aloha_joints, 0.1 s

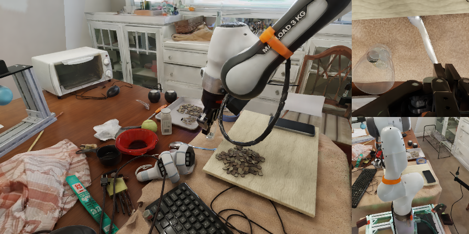R joints 15 21 -16 -124 4 153 2, 605 -20 99, 14 -6 -99, 9 99 -4, 8. Camera 382 535 501, 46 -73 -51, -85 -53 0
[0.256, 0.368, -0.275, -2.159, 0.069, 2.665, 0.035, 0.09]

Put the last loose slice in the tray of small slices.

[0.178, 0.473, -0.234, -1.993, 0.124, 2.644, -0.064, 0.00]
